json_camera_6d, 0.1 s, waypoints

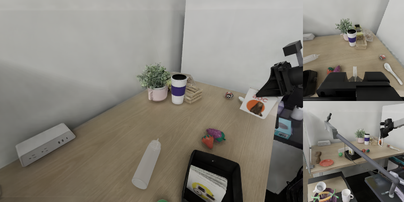R 406 -24 498, -54 12 83, 76 -37 54, 11. Camera 450, -4 -85 -53
{"arm": {"position": [0.406, -0.024, 0.498], "rotation": [-0.373, -0.922, -0.106, 0.756, -0.368, 0.541], "gripper": 0.011}}

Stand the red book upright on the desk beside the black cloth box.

{"arm": {"position": [0.434, 0.004, 0.570], "rotation": [-0.436, -0.884, -0.168, 0.646, -0.437, 0.626], "gripper": 0.000}}
